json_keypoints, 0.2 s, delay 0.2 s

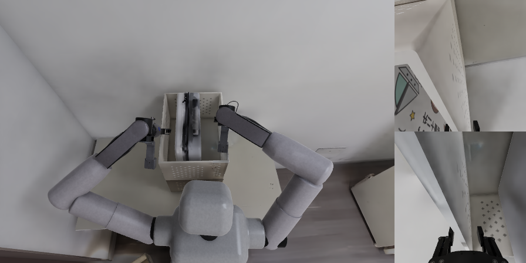R 493 -66 454, 56 -5 -83, 9 100 0, 40. L 424 219 456, 55 -5 -83, 8 100 0, 41. Camera -115 29 1286, 54 3 -84, 4 -100 -1
{"right": {"points": [425.8, -60.4, 553.7, 489.9, -96.5, 454.2, 495.6, -36.3, 454.4]}, "left": {"points": [357.2, 224.6, 555.3, 426.3, 249.0, 455.5, 421.2, 188.1, 455.8]}}

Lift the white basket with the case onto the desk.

{"right": {"points": [425.3, -59.6, 553.7, 491.2, -75.2, 454.1, 493.0, -55.3, 454.2]}, "left": {"points": [357.6, 225.1, 554.8, 425.5, 229.3, 455.5, 423.7, 209.4, 455.5]}}
